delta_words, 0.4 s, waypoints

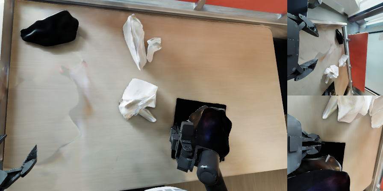R 393 900 -14, 24 85 47, 97 -21 -12, 9. L -238 690 -44, 31 57 76, 93 -4 -36, 92. Camera 919, 23 96 16, 97 -24 0

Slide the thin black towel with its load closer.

R right 1 away 2 tipaway 1 open 29
